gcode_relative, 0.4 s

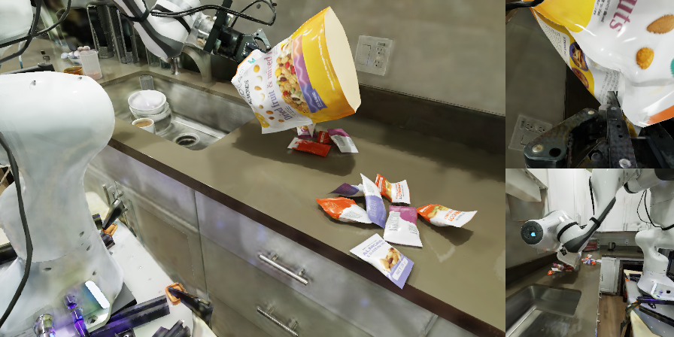R 614 109 232, 43 -86 -28, -59 -4 -81, 5. Camera -18 -462 493, 56 59 -58, 73 -69 1

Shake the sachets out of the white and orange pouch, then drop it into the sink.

G91 G1 X-30.0 Y42.1 Z0.1 A11.0 B-0.6 C-2.4 S0.0
